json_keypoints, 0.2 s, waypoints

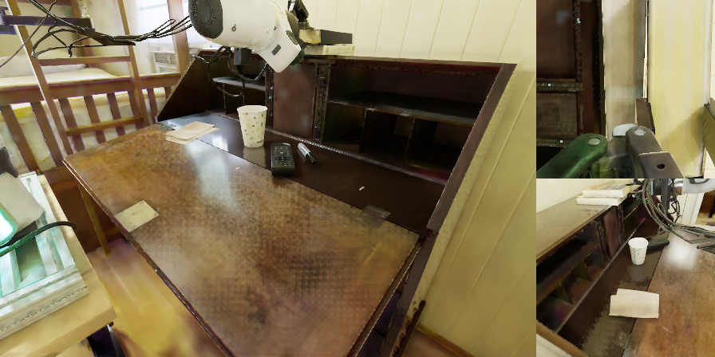R 685 -187 286, 98 18 -10, 10 1 99, 30. Camera 88 -655 286, 61 63 -48, 72 -70 0
{"arm": {"points": [567.4, -208.8, 298.4, 682.1, -187.0, 261.0, 687.2, -186.4, 311.2]}}

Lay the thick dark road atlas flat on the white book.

{"arm": {"points": [567.9, -211.1, 296.9, 684.2, -190.5, 273.2, 686.4, -190.1, 293.2]}}
